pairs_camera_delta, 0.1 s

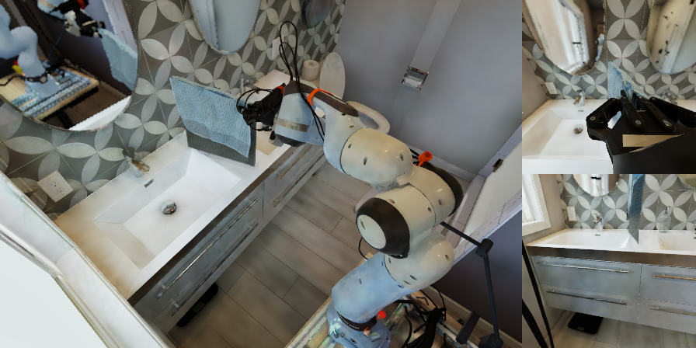R -66 -240 1062, -78 -35 52, 61 -60 51, 11. Camera 1043, 0 -65 -76

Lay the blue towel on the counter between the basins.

position x=+24 y=-5 z=+62 rotation rx=+0.2 ry=-0.1 rz=+0.6 grip=-10
